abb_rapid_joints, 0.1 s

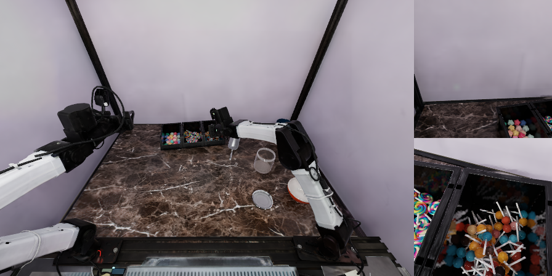R joints 41 137 112 -11 15 10, 544 -37 109, 78 27 -57, 33 -94 1, 12. L joints -15 56 46 4 -12 -3, 364 337 323, 99 -7 -11, -6 -100 3, 94. Camera -173 2 651, 76 0 -64, 0 -100 0
T_ROB_R: MoveAbsJ [41.0,136.5,112.0,-11.0,15.2,9.5], vmax, fine, tool0;
T_ROB_R: g_MoveTo 12.0;
T_ROB_L: MoveAbsJ [-14.9,56.5,46.4,3.9,-11.7,-3.1], vmax, fine, tool0;
T_ROB_L: g_MoveTo 94.2;

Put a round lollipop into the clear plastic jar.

T_ROB_R: MoveAbsJ [40.8,144.4,124.6,-16.8,15.7,6.9], vmax, fine, tool0;
T_ROB_R: g_MoveTo 11.7;
